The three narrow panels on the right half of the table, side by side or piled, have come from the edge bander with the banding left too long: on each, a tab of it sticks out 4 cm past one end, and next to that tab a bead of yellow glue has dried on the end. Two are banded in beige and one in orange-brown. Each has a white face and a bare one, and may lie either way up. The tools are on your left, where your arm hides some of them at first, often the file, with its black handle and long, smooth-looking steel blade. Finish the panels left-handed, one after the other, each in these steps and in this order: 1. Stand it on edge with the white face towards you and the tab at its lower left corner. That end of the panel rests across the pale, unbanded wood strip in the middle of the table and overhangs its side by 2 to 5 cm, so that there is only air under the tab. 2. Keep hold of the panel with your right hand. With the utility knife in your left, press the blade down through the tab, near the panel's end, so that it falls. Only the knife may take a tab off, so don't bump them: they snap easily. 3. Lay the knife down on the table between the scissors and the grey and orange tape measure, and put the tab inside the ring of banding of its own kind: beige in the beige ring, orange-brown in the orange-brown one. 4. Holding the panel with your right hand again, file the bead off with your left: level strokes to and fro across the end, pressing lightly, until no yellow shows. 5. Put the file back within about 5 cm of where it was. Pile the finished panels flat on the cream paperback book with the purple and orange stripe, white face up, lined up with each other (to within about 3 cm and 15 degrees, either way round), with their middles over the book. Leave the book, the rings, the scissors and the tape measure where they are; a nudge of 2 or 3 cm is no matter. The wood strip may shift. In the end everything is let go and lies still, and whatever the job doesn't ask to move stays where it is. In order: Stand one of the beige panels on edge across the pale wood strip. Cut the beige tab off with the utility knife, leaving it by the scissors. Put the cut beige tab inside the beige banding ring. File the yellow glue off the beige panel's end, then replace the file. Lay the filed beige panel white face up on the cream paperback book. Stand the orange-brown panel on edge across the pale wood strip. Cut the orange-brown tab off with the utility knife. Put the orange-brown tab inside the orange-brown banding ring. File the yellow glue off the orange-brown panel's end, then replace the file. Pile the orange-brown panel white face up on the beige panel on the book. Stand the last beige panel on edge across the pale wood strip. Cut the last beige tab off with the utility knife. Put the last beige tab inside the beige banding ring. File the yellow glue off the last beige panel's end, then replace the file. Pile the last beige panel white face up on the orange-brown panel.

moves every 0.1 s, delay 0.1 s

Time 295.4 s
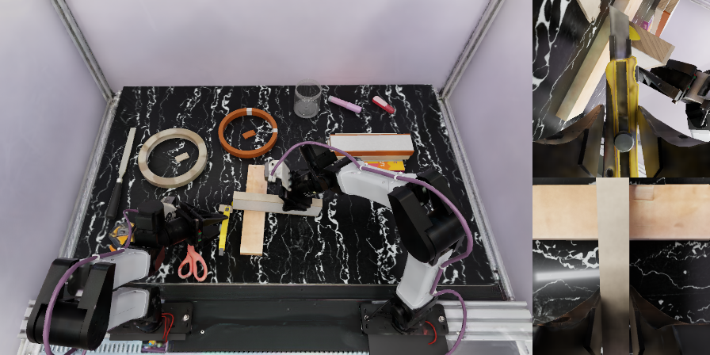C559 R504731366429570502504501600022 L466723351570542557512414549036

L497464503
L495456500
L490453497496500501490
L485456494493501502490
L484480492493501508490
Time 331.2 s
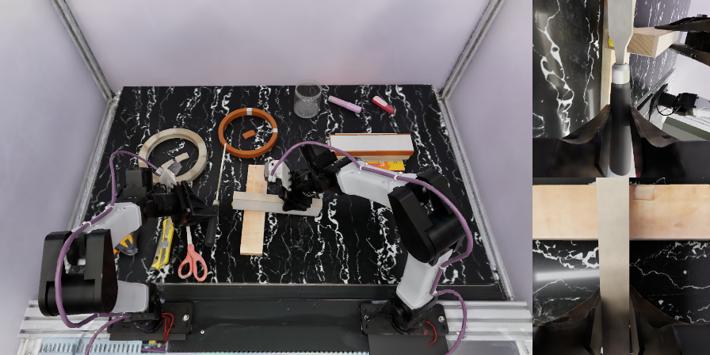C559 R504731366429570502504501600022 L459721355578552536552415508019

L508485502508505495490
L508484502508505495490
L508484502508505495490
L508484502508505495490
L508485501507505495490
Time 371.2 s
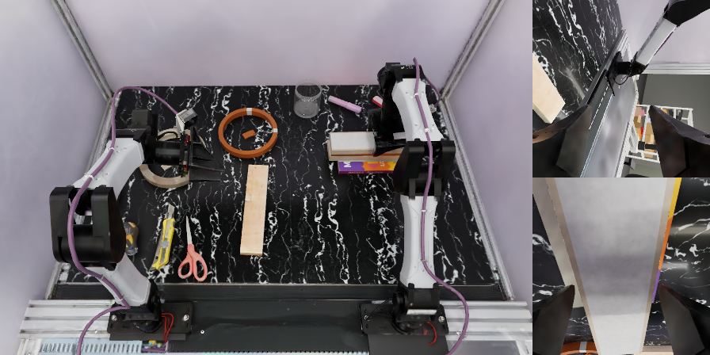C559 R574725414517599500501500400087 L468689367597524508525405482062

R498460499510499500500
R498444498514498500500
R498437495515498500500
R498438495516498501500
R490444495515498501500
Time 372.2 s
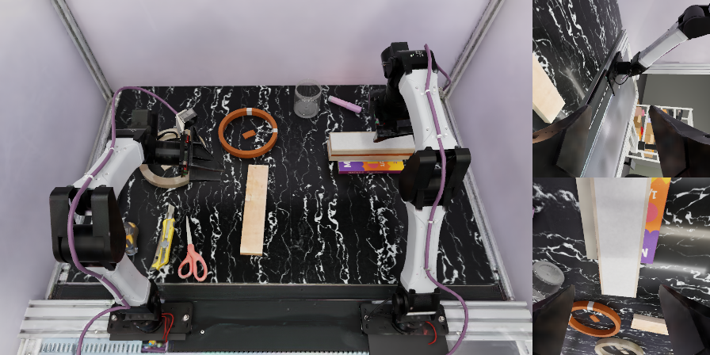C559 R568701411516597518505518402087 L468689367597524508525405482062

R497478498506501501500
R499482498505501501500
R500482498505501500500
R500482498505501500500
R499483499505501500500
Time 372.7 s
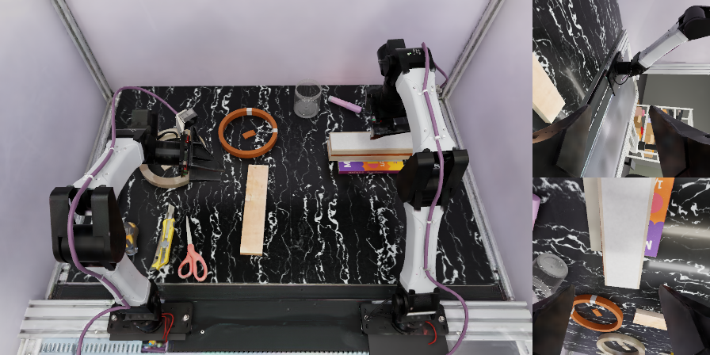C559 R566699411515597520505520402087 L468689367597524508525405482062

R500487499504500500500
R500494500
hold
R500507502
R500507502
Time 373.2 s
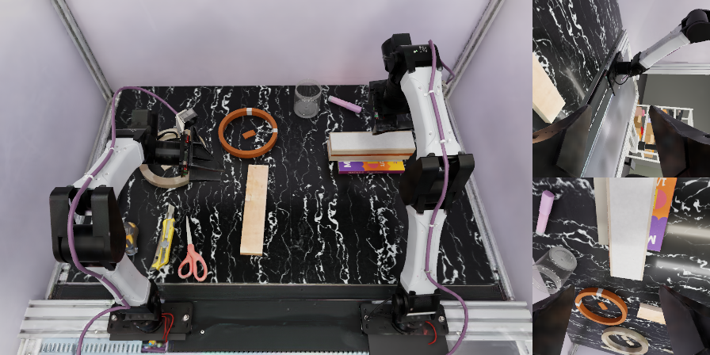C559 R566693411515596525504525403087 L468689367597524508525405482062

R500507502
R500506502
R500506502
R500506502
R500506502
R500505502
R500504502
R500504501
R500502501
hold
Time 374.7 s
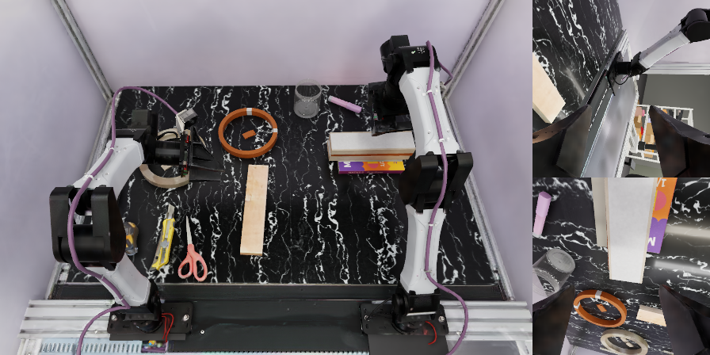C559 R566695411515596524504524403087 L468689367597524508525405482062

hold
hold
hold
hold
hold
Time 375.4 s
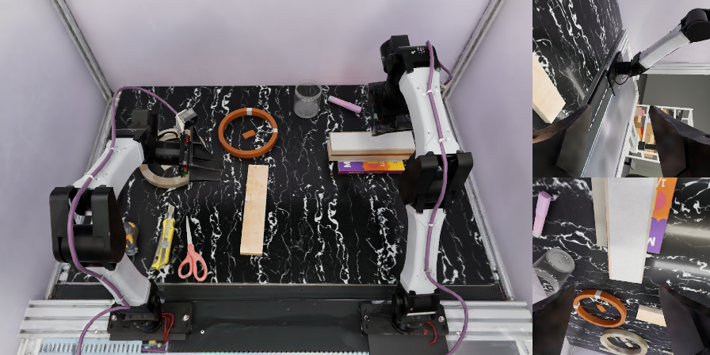C559 R566695411515596524504524403087 L468689367597524508525405482062

done
